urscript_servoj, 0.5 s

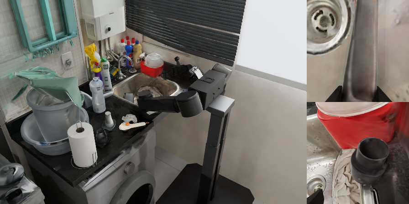R joints -15 27 -9 -112 -33 -16 65, 483 -372 68, 89 -3 -46, -14 -97 -21, 64. L joints 65 8 -98 38 68 -8 -46, 558 -118 -167, 27 -25 -93, -86 -50 -11, 30. Camera -546 1276 1097, 49 -67 -56, -81 -59 0
servoj([-0.2611, 0.4676, -0.1627, -1.9489, -0.5740, -0.2744, 1.1321]) # right
rq_move(91) # right
servoj([1.1350, 0.1346, -1.7177, 0.6550, 1.1793, -0.1311, -0.8019]) # left
rq_move(179) # left

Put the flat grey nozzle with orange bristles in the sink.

rq_move(92) # right
servoj([1.1294, 0.1396, -1.7191, 0.6323, 1.1786, -0.1327, -0.7877]) # left
rq_move(115) # left
